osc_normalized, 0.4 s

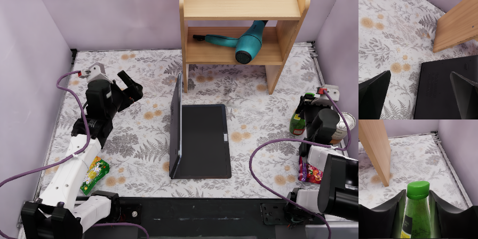R 369 -390 144, 98 -18 -8, -18 -98 -1, 33. L 353 236 233, 91 -9 -41, 14 -85 51, 90. Camera -171 24 959, 49 5 -87, 1 -100 -5

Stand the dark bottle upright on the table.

[0.005, -0.002, -0.004, 0.002, -0.005, 0.012, 1.00, 0.000, 0.000, 0.000, 0.000, 0.000, 0.000, -1.00]
